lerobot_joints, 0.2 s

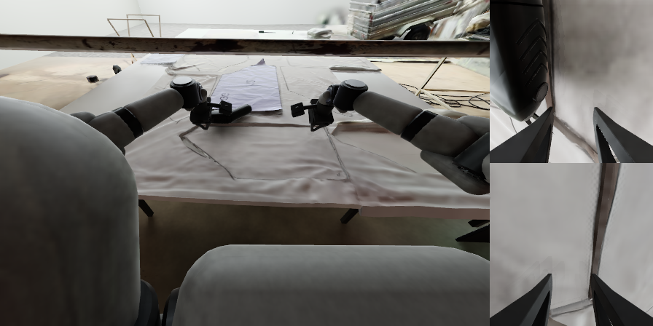R joints -50 40 -42 -92 -29 32 -71, 646 -212 26, 35 0 -94, 94 0 35, 36. L joints -50 41 -41 -93 -28 33 -71, 644 215 30, 35 0 -94, -94 -1 -35, 36. Torso joints 520. Base. Camera 63 61 409, 70 0 -72, 0 -100 1
{"right_j1.pos": -49.5, "right_j2.pos": 40.2, "right_j3.pos": -41.5, "right_j4.pos": -92.4, "right_j5.pos": -29.0, "right_j6.pos": 31.7, "right_j7.pos": -71.4, "right_grip.pos": 40, "left_j1.pos": -49.5, "left_j2.pos": 41.0, "left_j3.pos": -41.3, "left_j4.pos": -93.4, "left_j5.pos": -28.4, "left_j6.pos": 32.9, "left_j7.pos": -71.1, "left_grip.pos": 40, "t1.pos": 520.0, "forward.pos": 0.0, "left.pos": 0.0, "turn_left.pos": 0.0}

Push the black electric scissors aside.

{"right_j1.pos": -50.8, "right_j2.pos": 37.5, "right_j3.pos": -41.0, "right_j4.pos": -88.5, "right_j5.pos": -29.7, "right_j6.pos": 29.8, "right_j7.pos": -73.7, "right_grip.pos": 40, "left_j1.pos": -50.5, "left_j2.pos": 38.9, "left_j3.pos": -41.0, "left_j4.pos": -90.2, "left_j5.pos": -28.9, "left_j6.pos": 31.4, "left_j7.pos": -73.2, "left_grip.pos": 40, "t1.pos": 520.0, "forward.pos": 0.0, "left.pos": 0.0, "turn_left.pos": 0.0}
